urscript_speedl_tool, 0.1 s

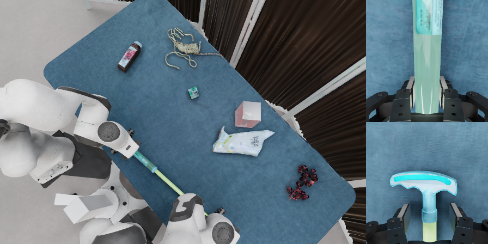R 118 1147 -137, 0 100 0, -65 -1 -76, 48. L -265 1148 193, -6 100 5, -65 0 -76, 26. Camera 1172, 0 97 25, 100 0 0

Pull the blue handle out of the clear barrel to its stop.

speedl(in_tool([0.000, 0.000, 0.000, 0.00, 0.00, 0.00]), a=5) # right
rq_move(113) # right
speedl(in_tool([0.000, 0.000, 0.000, 0.00, 0.00, 0.00]), a=5) # left
rq_move(89) # left
